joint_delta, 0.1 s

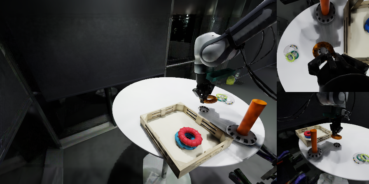R joints -3 28 2 -112 -6 126 15, 566 -28 86, -20 -6 -98, 18 98 -9, 15. Camera 285 553 445, 77 -42 -48, -50 -87 -4

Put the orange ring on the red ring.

R518471514461524528545485
